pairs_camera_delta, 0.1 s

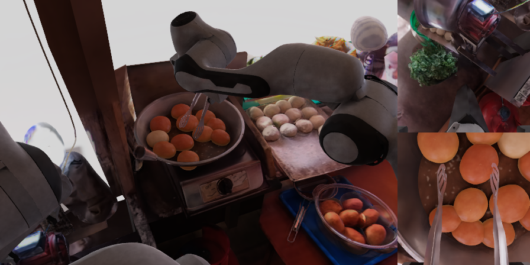R 16 -118 1091, 20 60 77, -67 -50 56, 55. L -307 195 640, 0 74 68, 50 -59 64, 78. Camera 983, 0 -74 -67

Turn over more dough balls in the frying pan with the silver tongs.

R: position x=-6 y=+6 z=+10 rotation rx=-7.1 ry=+0.2 rz=+13.9 grip=-1
